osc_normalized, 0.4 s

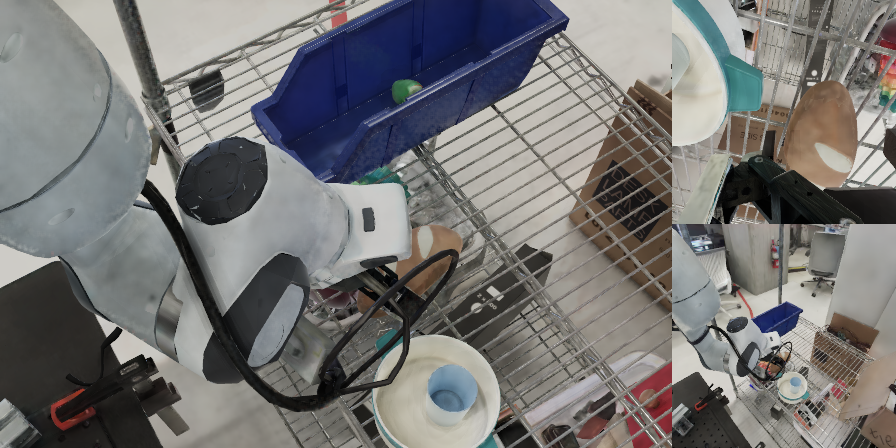R 615 117 44, 43 0 -90, -28 95 -13, 82. Camera 388 -187 825, 25 43 -87, 87 -49 0

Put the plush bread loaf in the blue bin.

[-0.020, -0.005, -0.033, -0.008, 0.001, -0.006, -0.86]
